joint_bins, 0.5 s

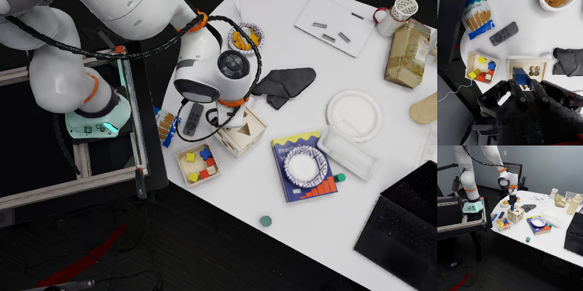R joints 0 4 -19 -154 3 159 38, 388 -138 194, 0 0 -100, 87 49 0, 30. Camera 287 -425 1054, 5 24 -97, 97 -23 0

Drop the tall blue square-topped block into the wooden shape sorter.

128 131 129 128 132 131 126 1
